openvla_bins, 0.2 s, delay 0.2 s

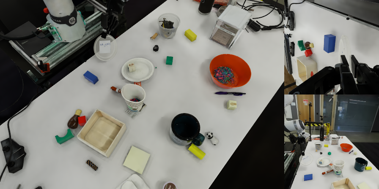R -169 -268 885, -37 90 22, 29 -11 95, 11. Camera 764, -1 -47 -88

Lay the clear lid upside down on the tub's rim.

140 130 122 132 129 124 0
